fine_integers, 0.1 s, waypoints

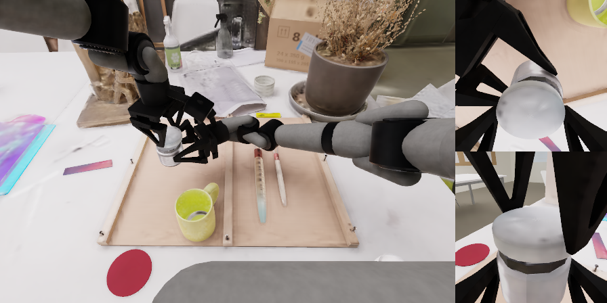R 433 193 128, -50 87 -1, 87 50 -1, 59. L 434 198 178, 1 -1 -100, -94 35 -1, 60. Base. Camera 65 60 503, 69 1 -72, 1 -100 -1
43347,19316,12812,-8271,-14142,-8101,5888,43393,19775,17840,-17948,25741,-161,5975,0,0,0

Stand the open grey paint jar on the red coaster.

43367,19302,12796,-8146,-14123,-8199,1805,43166,19986,17638,-18040,25749,-34,1882,0,0,9
